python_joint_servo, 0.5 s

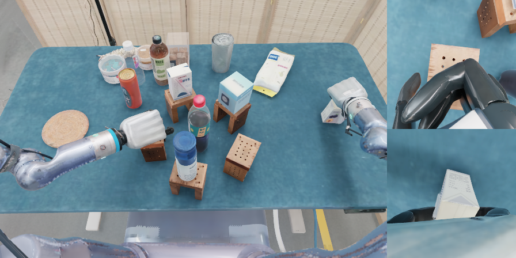R joints 33 -80 20 -63 -50 35 -58, 502 -459 64, 5 -25 -97, 98 21 0, 37, tips -11 96 114, -24 128 139, -27 79 86, -39 82 70, -56 79 65. L joints -40 -76 -5 -100 93 46 65, 372 140 108, 40 10 -91, 26 -97 1, 89, tips 13 79 131, 27 156 138, 30 80 88, 41 82 68, 57 79 64. Camera -3 -5 712, 54 3 -84, 3 -100 -2
right.servo_j([0.584, -1.399, 0.344, -1.092, -0.880, 0.609, -1.004])
right.gripper.move(0.037)
right.move_thumb(-0.011, 0.096, 0.114)
right.move_index(-0.024, 0.128, 0.139)
right.move_middle(-0.027, 0.079, 0.086)
right.move_ring(-0.039, 0.082, 0.070)
right.move_little(-0.056, 0.079, 0.065)
left.servo_j([-0.702, -1.330, -0.093, -1.743, 1.620, 0.802, 1.141])
left.gripper.move(0.089)
left.move_thumb(0.013, 0.079, 0.131)
left.move_index(0.027, 0.156, 0.138)
left.move_middle(0.030, 0.080, 0.088)
left.move_ring(0.041, 0.082, 0.068)
left.move_little(0.057, 0.079, 0.064)

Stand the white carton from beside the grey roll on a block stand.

right.servo_j([0.584, -1.300, 0.347, -1.230, -0.819, 0.615, -1.063])
right.gripper.move(0.000)
left.servo_j([-0.710, -1.275, -0.101, -1.795, 1.601, 0.790, 1.140])
left.gripper.move(0.095)
left.move_thumb(0.013, 0.078, 0.131)
